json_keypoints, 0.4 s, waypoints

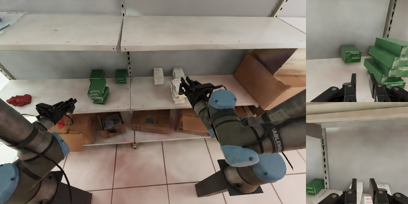R 408 -226 283, 98 19 -2, 19 -98 1, 25. L 456 424 89, 90 -40 -14, -39 -91 11, 25. Camera -111 -4 748, 63 -8 -77, -7 -100 4
{"right": {"points": [290.0, -248.8, 286.0, 403.7, -204.3, 283.2, 412.1, -248.4, 283.7]}, "left": {"points": [348.0, 472.4, 105.6, 447.5, 403.1, 91.3, 465.3, 444.7, 86.2]}}

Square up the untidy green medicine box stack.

{"right": {"points": [291.0, -243.2, 282.8, 404.6, -198.4, 279.7, 413.1, -243.1, 280.1]}, "left": {"points": [350.3, 471.5, 100.9, 448.7, 401.3, 83.2, 466.8, 442.8, 78.2]}}
